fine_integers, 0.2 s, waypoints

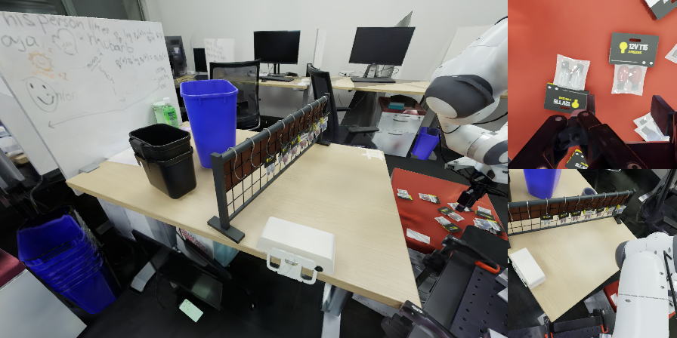R 195 -501 -109, 0 0 -100, -24 -97 0, 58. Camera 229 513 460, 67 -51 -54, -61 -79 -1
19477,-50082,-10893,-31160,3787,29,5832

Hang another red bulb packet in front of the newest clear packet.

19527,-50315,-11256,-31134,4034,60,5796
